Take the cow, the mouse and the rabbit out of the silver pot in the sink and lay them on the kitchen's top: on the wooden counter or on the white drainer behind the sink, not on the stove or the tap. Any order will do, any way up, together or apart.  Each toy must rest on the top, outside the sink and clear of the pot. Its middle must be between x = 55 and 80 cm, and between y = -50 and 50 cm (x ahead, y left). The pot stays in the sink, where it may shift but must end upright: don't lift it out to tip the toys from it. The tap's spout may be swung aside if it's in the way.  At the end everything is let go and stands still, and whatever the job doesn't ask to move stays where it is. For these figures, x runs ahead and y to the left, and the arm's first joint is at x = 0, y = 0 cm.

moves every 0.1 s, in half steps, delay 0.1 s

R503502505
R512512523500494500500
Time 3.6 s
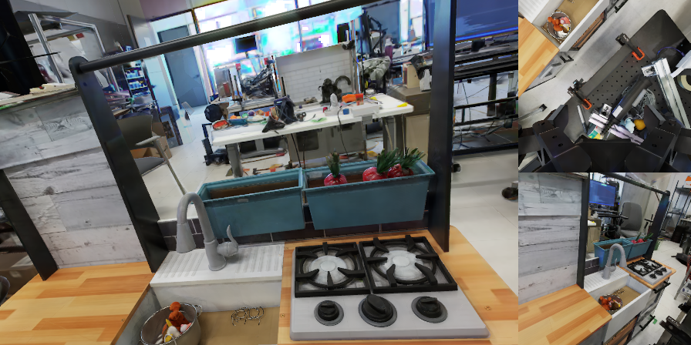C522 R422489282499600500560501420085

R524526549501486498500
R535546577501478498500
R544564597500472497500
R546584615500468497500
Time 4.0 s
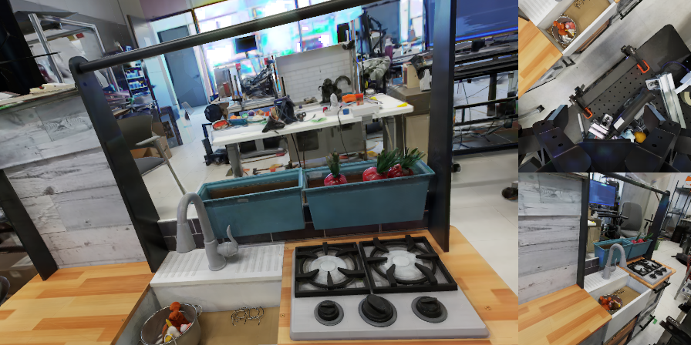C522 R427494292500600501567501426085

R546604628501462496500
R542628636501458496500
R536650638501454496500
R525670634501454496500
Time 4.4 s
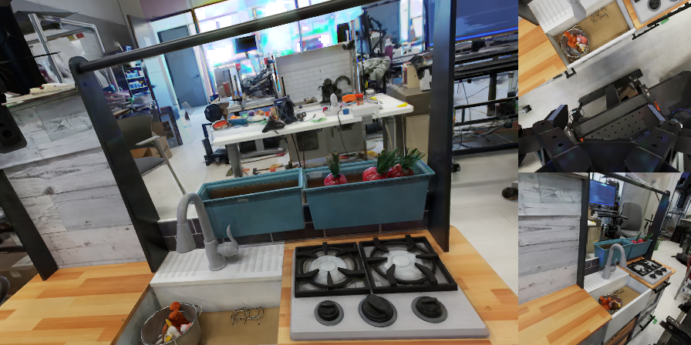C522 R435513315502600502583499444085

R515688625501452496500
R502700612500452494500
R491708594500452494500
R478708576500454494500
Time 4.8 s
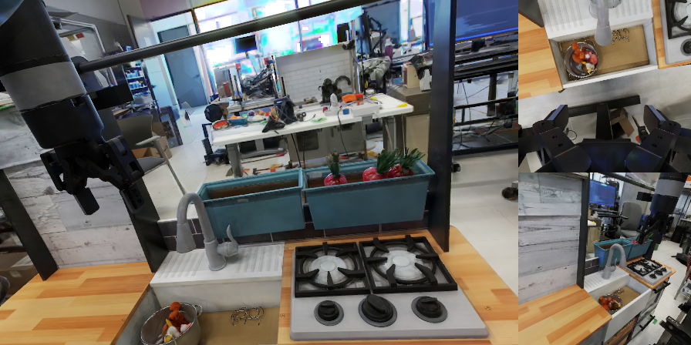C522 R438547337505600504595497470085

R471706556501456496500
R465694538500458494500
R462678520500462494500
R462654507500468494500
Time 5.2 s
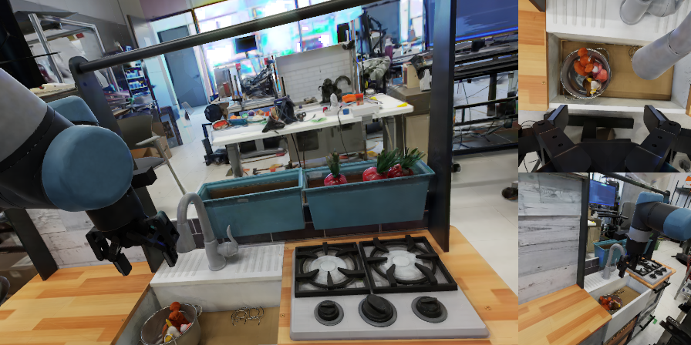C522 R434582347507600506600493497085

R466628497500474497500
R474594494498480499500
R482560493498488499500
R490528497
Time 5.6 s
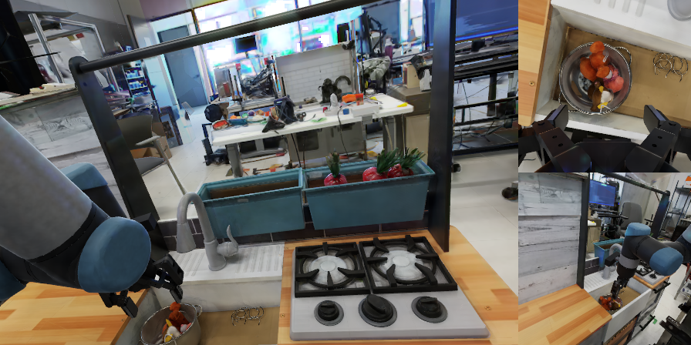C522 R429603348508599507599491512085

R494510498
R497502497
R495504496
R495504496
R497502497
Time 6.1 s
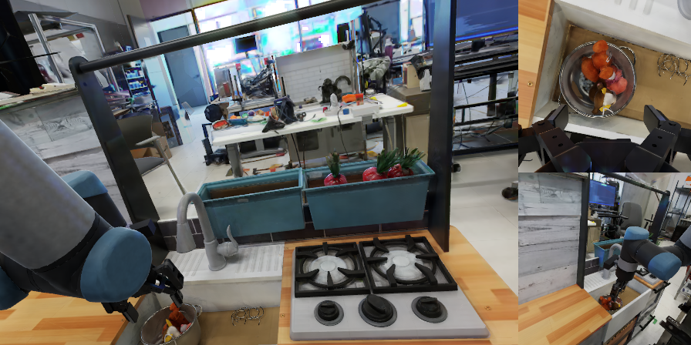C522 R428605348509599507599491513085

hold
hold
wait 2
R498510499497496500460
R498520499496494502460
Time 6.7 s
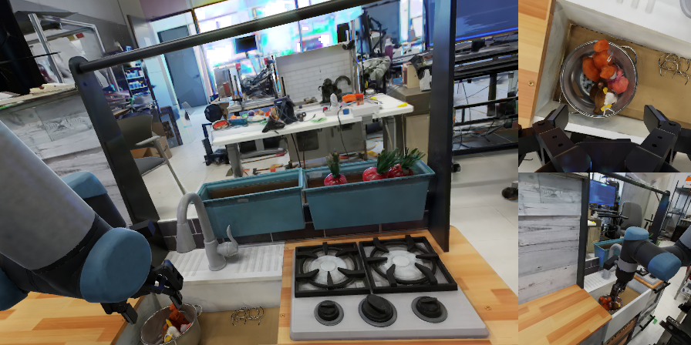C522 R428606347508599507599491513085

R497528500493492502460
R497528503493492502471
R499528504494492500485
R500528503496492502500
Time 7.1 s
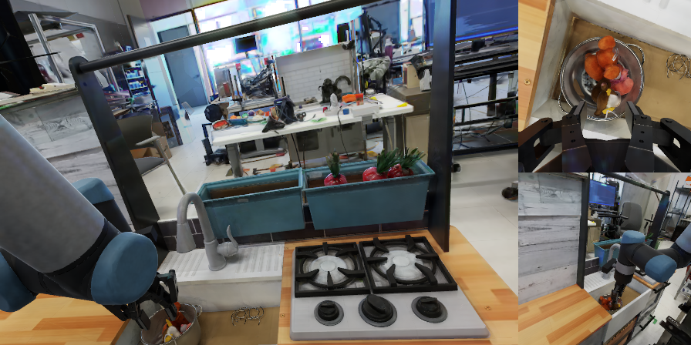C522 R427610347507600504598492518043

R499528502497494500500
R500528503
R502528501
R503528503
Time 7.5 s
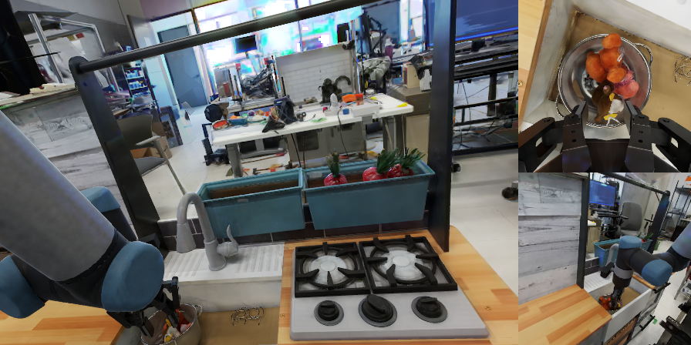C522 R427615347507600502597493522042

R503528503
R505528504
R505524504
R505520504
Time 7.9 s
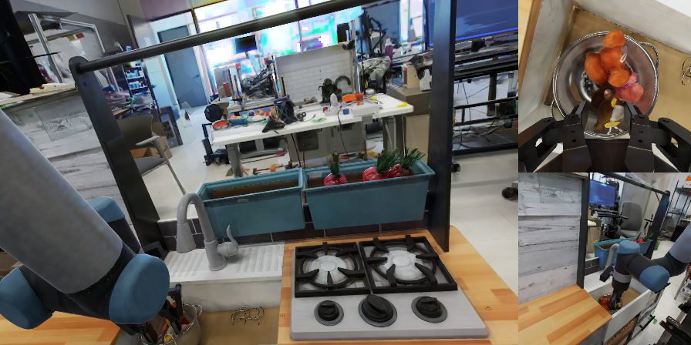C522 R427620347507600502597493522042

R505514504
R504512501
R504506501499500502460
R504504501499500502460
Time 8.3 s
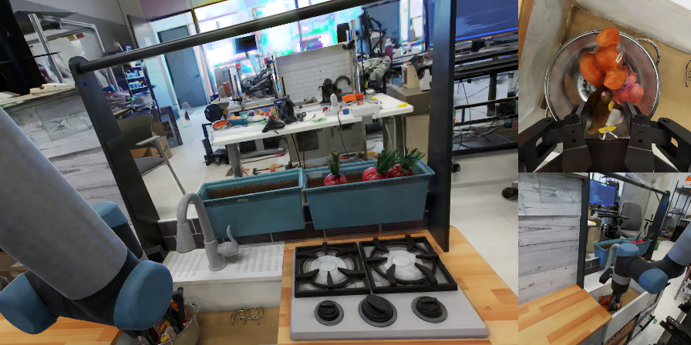C522 R427622348507600502597493522041

R504502501499500502460
R504502501500500500473
R504502501500500500475
R502502501500500500475
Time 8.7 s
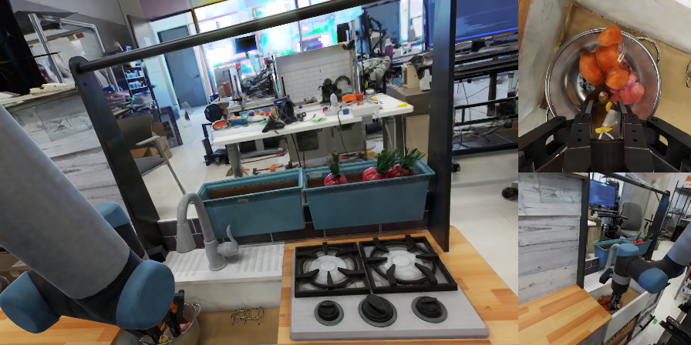C522 R427622348506600501597493522025

R502500501500500500475
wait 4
R497486500
R496472502
R493444505
R491428508
R482402511
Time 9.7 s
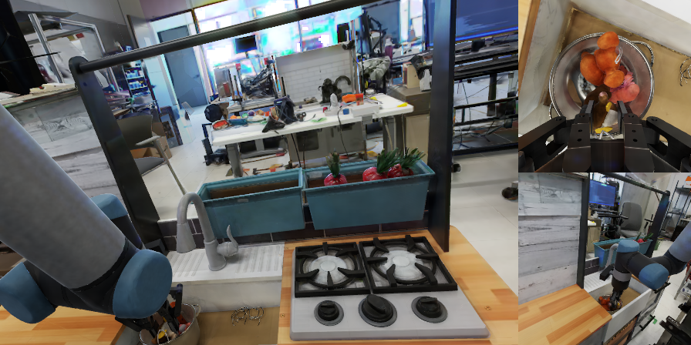C522 R427617348506600501597494522025

R474390515
R450390518
R432400518
R446438512
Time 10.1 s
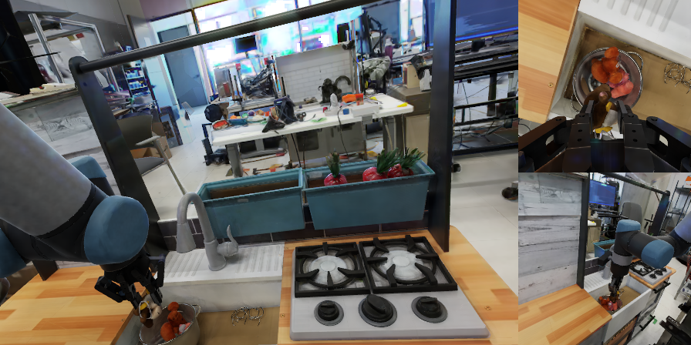C522 R422599351506600501597494522025

R474468506
R496494502
R497494503
R499496502
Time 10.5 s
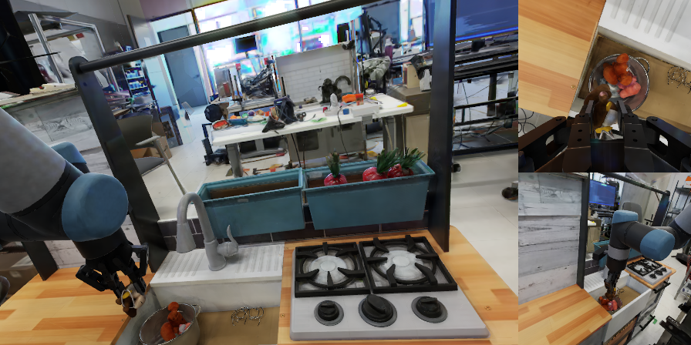C522 R417594352506600501597494522025

hold
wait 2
R474502515
R410506550500500506490
R322512590500500513490
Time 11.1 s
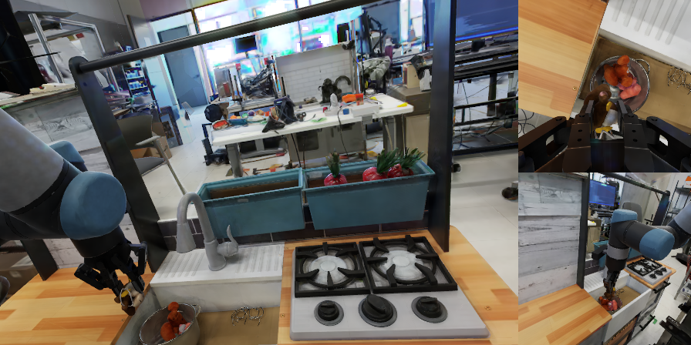C522 R414593354506600502597494522025

R246514605496500520490
R209516589492500519490
R229512556490500515490
R308512526492500509490
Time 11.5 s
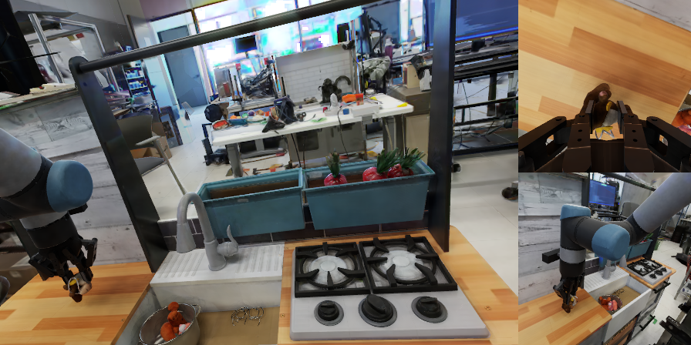C522 R371595370496600499597504522025

R408508506496500505490
R477508499
R500508497
R501506498
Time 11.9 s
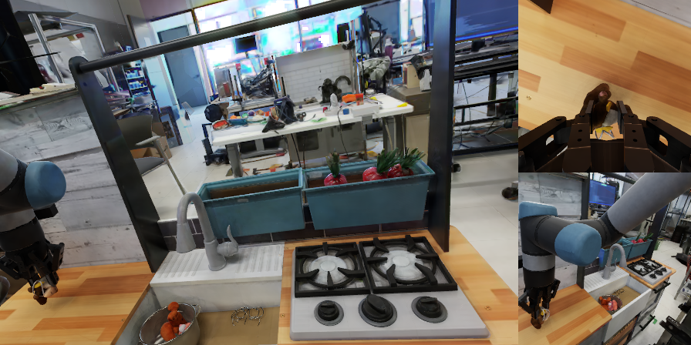C522 R353595372493600497597508522025

R501506498
R501506498
hold
hold
hold
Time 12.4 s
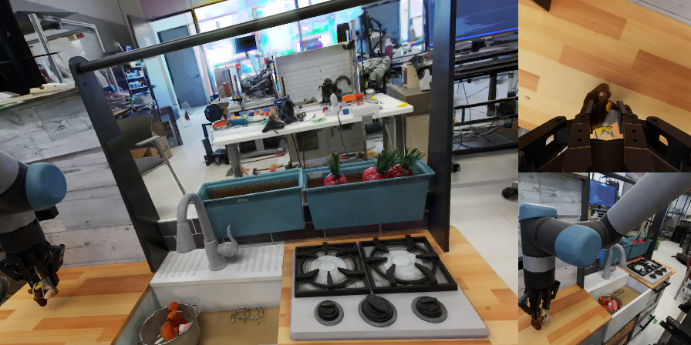C522 R353596372493600497597508522025

hold
R502510501
R500520500
R500522500
R499516502
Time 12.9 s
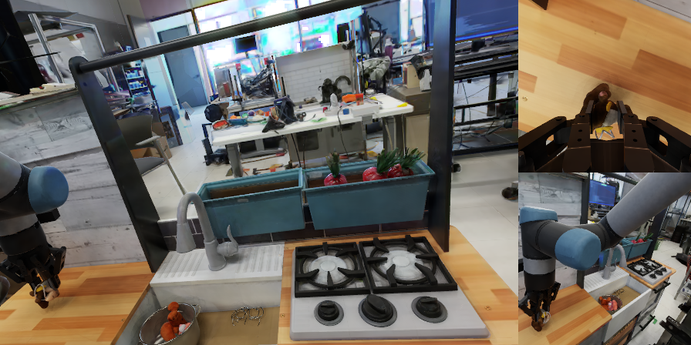C522 R353598372493600497597508522025

R500506503500500500524
R500500503500500500524
R500496500500500500524
R500494500500500500518
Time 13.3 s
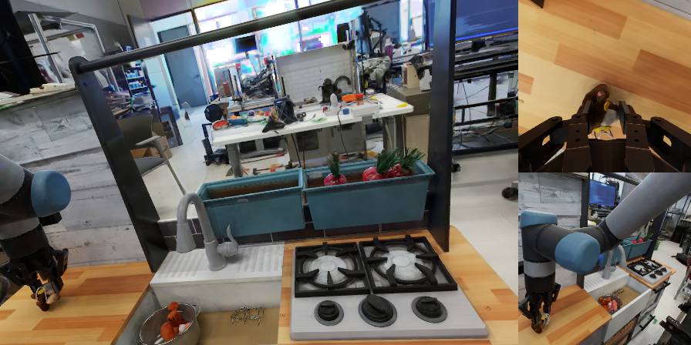C522 R353599372493600497597508522036

R502474501500500500507
R503454503
R510434498
R518430489
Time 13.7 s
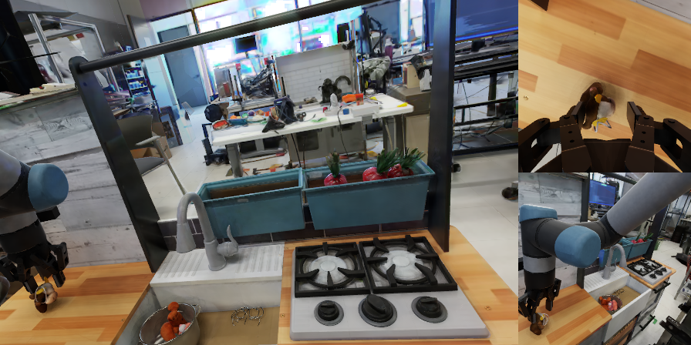C522 R354595372493600496597508522049

R528428476
R536428470
R527452478
R513474490
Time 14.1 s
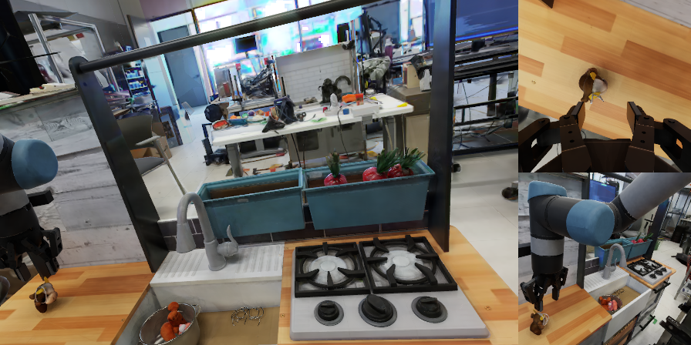C522 R358584368493600496597508522049

R501494498
R501496498
R501494498
R500494500
R500496500
hold
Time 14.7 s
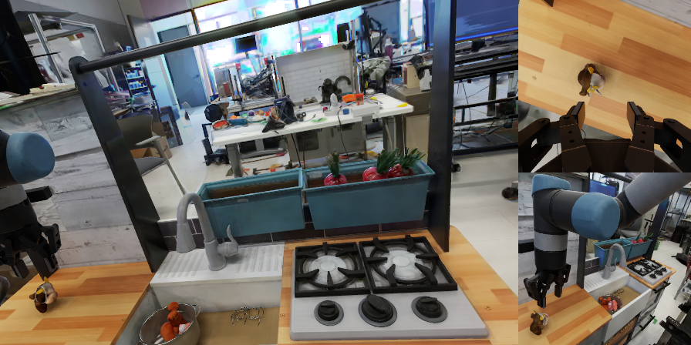C522 R359582368493600497597508522049

hold
R514506502503502500500
R556528505505508497500
R614556508512518492500
R666580502516526487500
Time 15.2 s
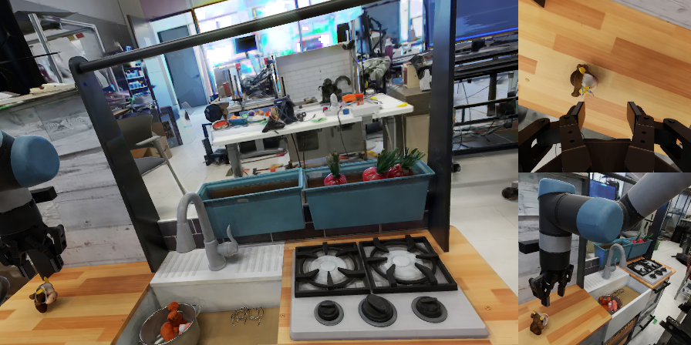C522 R365585368494600499598506519049

R698592486520532486500
R710592468519534484500
R704582450517534483500
R680566443514532483500
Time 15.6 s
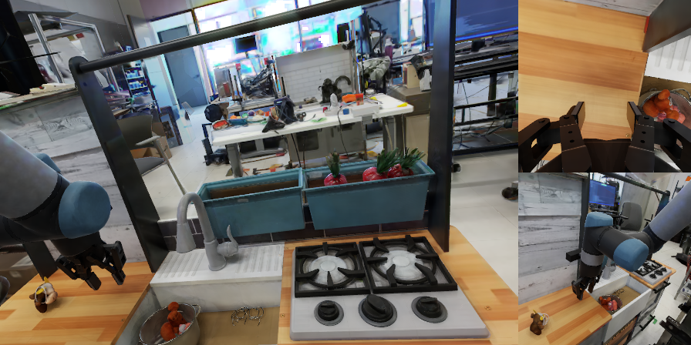C522 R399599366504599512600496500049

R640550443512526486500
R587532459508516491500
R538518477503508497500
R509510492
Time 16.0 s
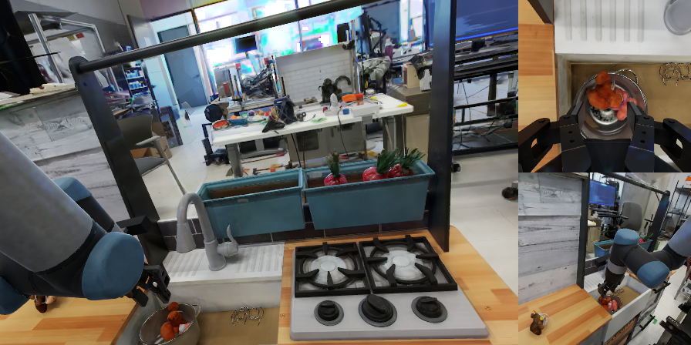C522 R423606358514597517598489485049

R500508497
R500506497
R500506497
R500506497
R500504500
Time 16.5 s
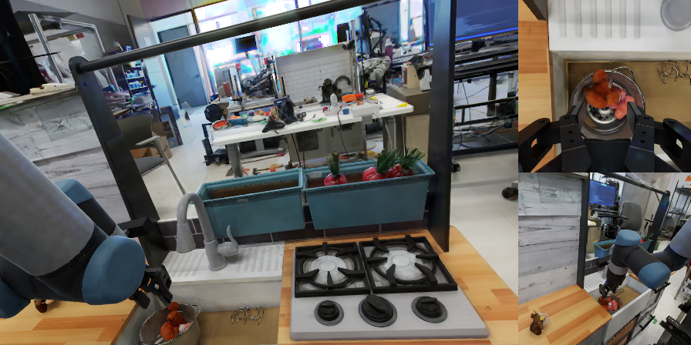C522 R423607357514598517598489485049

hold
hold
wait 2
R503508505493496502489
R504514511488490505489
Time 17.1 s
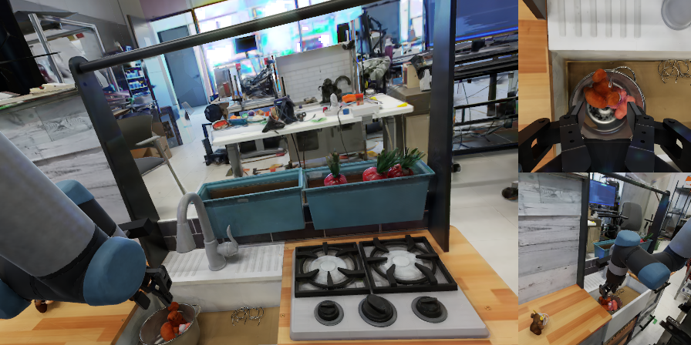C522 R423607357514598517598489485049

R507520516482488506489
R506520515482488506500
R507522514483490504500
R507522514485490506500
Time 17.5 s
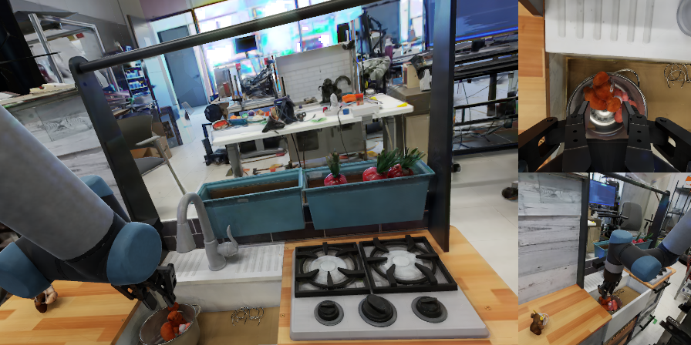C522 R424611359510599507599491492038

R507524511488490505500
R507524511488492505500
R505526504493496502500
R503526503
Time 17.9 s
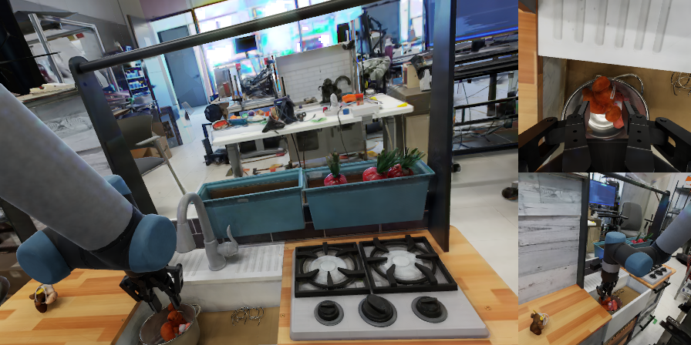C522 R425615361506600500600494498038

R503528500
R502528501
R502526501
R503526500
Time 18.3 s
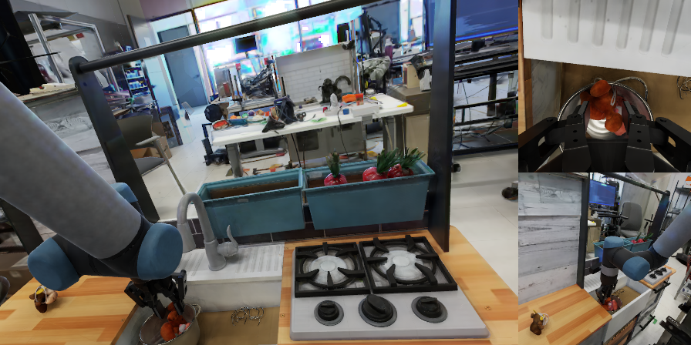C522 R425620361506600499600494498038

R504522501
R503520503
R503512503
R502510501
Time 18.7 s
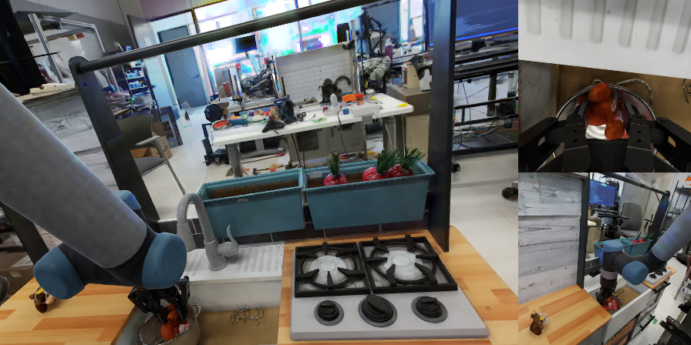C522 R426624361506600499600494498038

R502504501500498500463
R502502501500498500463
R500500503500498500463
R500500500500500500476
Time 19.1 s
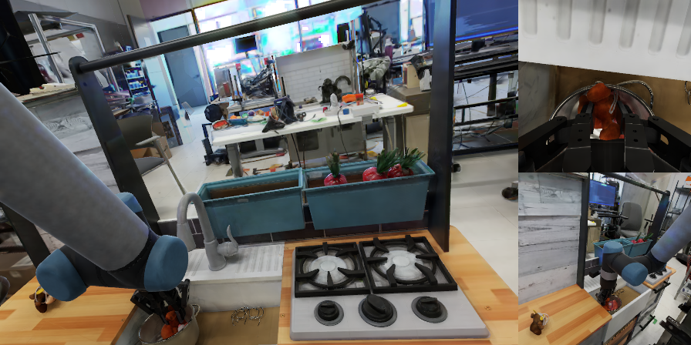C522 R426625361506600499600494499023

R500500500500500500479
R500500500500500500479
R500500500500500500479
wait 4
R498484499
R497470497
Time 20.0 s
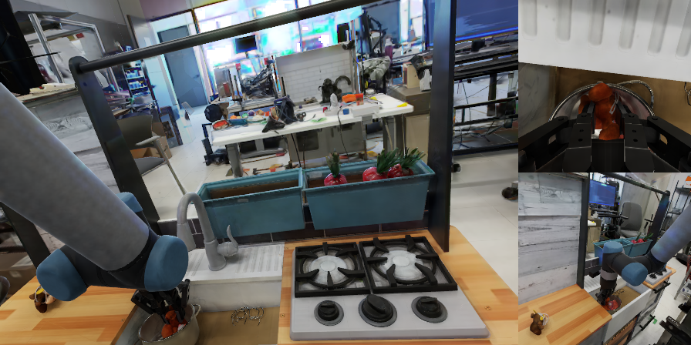C522 R426625361506600499600494499021

R494444498
R493428499
R484400497
R477386493
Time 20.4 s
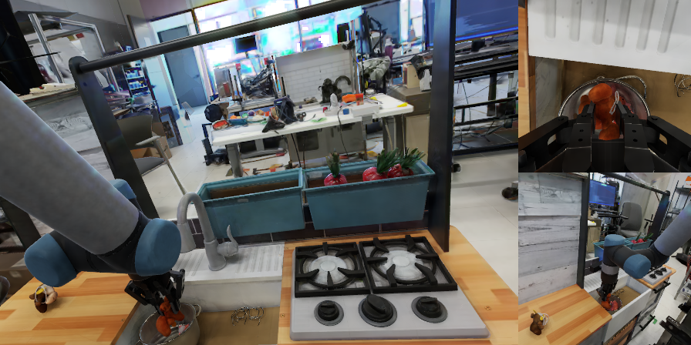C522 R425615361506600499600494499021

R452384483
R433392477
R447432482
R474466494
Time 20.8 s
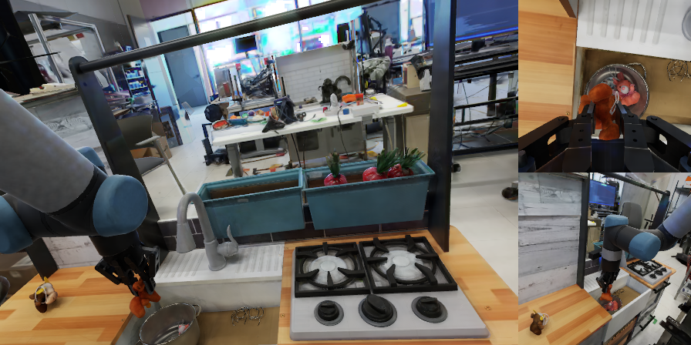C522 R417597358506600499600494499021

R497496500
R497496500
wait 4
R448502519502482501490
R332508549507442504490
R220514567512406508490
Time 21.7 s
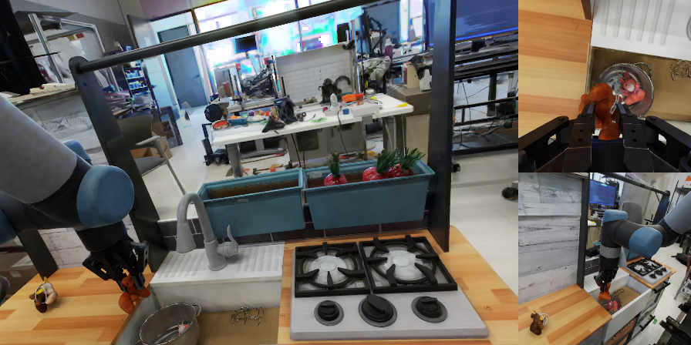C522 R410595359506600500600494505021

R285512543510430506490
R346510521506452505490
R444506505503482503490
R454506505502484501490
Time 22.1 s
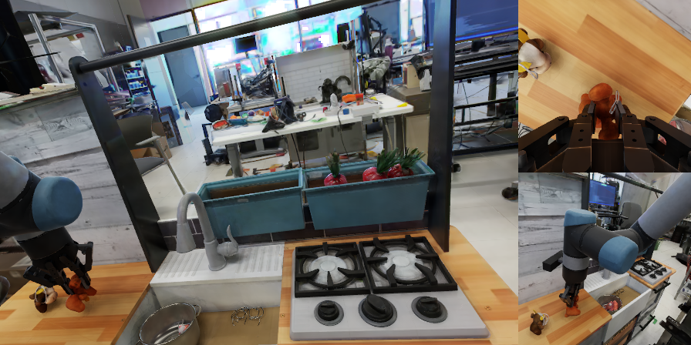C522 R375596367501600507590496544021

R500504500
hold
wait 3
R500512500
R500522500
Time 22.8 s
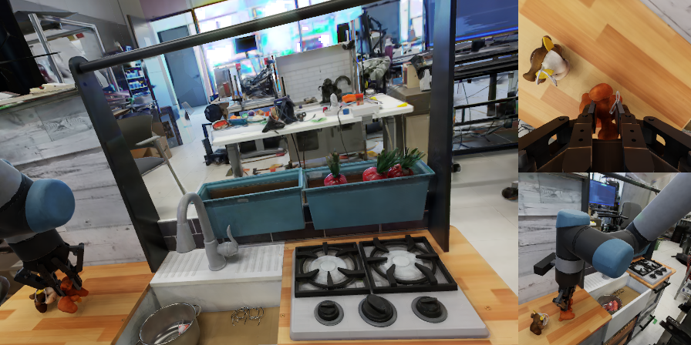C522 R372597367500600508588496547020

R500524500
R502516501
R502508501500500500525
R500504500500500500525
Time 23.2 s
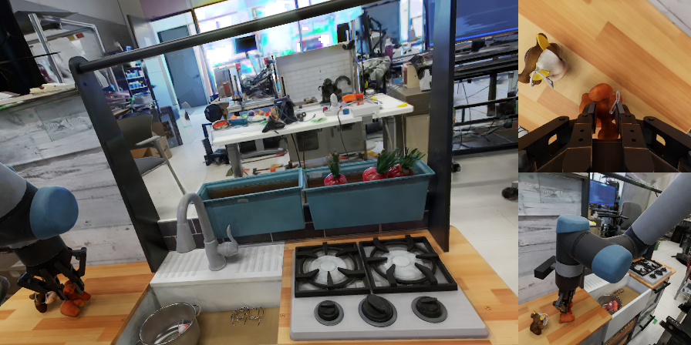C522 R372600367500600508588496547020

R500502500500502500525
R501498498500502500517
R501478496500500500506
R500458494
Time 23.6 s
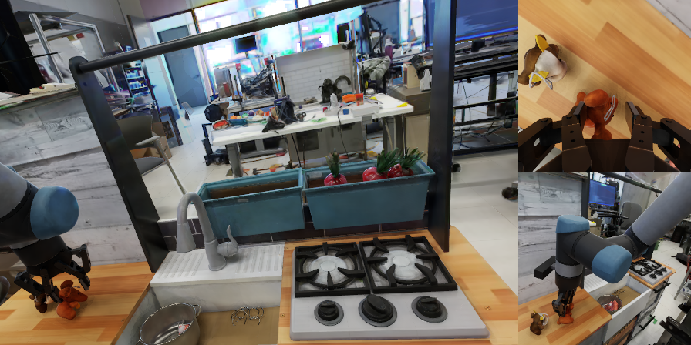C522 R372599367500600508588496547045

R510438495
R517430496
R531426495
R539424494
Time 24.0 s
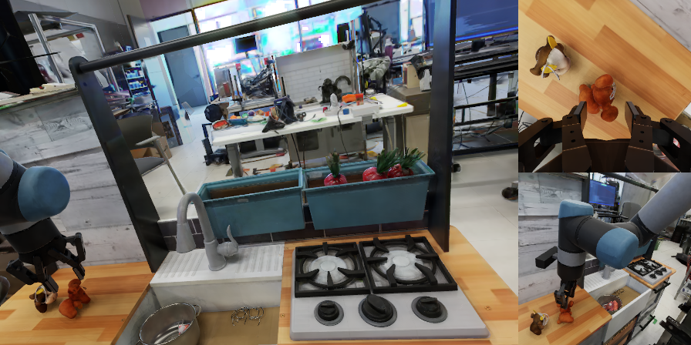C522 R374590366500600508588496547044

R531450495
R515474497
R501496498
R501496498
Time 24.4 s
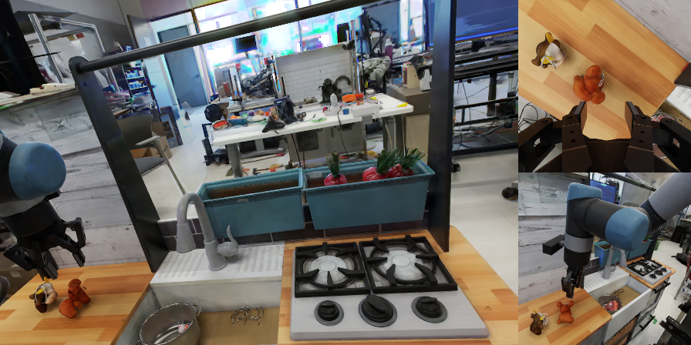C522 R378582365500600508588496547044

R501496498
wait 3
R513506500
R544526501500494497500
R587554500500486494500
R626582494499478492500
R650598483499474489500
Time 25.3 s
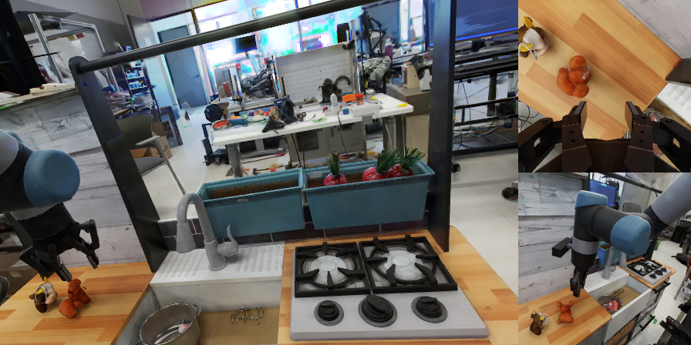C522 R388587366502600508585494552044

R661604471498472487500
R656602462495472488500
R638592457495474490500
R610574460495480493500
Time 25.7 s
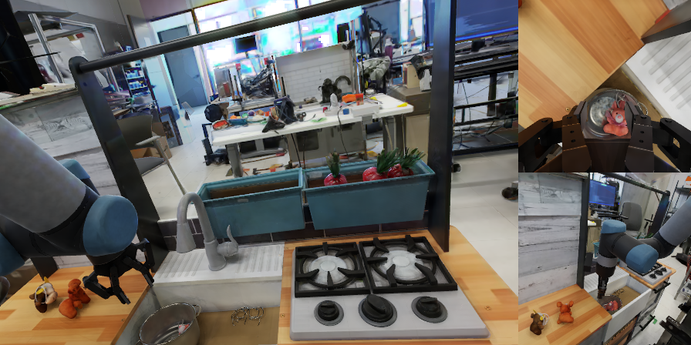C522 R416604361508599508575489566044

R570548470497486495500
R531526485497494497500
R506512492
R500508497
